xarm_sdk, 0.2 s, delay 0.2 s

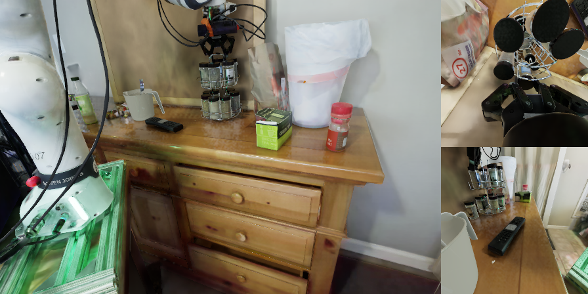R 534 379 227, 12 35 -93, -94 34 1, 44. Camera 227 -579 348, 25 85 -46, 94 -32 -8
arm.set_servo_cartesian([534.1, 378.5, 226.9, 179.6, 21.7, -109.7])
arm.set_gripper_position(430)

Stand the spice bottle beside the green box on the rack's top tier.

arm.set_servo_cartesian([533.8, 378.9, 227.0, 179.6, 21.7, -109.7])
arm.set_gripper_position(557)
